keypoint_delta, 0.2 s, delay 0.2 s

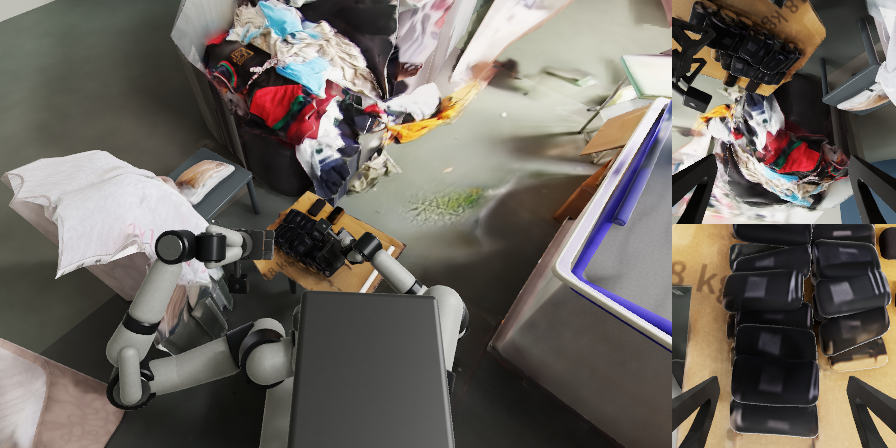R -7 1085 613, -47 81 34, 58 0 81, 89. L -193 816 484, 6 83 56, -100 3 6, 89. Camera 1186, 2 83 55, 100 -2 0

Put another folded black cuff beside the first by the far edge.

R501501491498500499506501504 L500500500504500500496500500
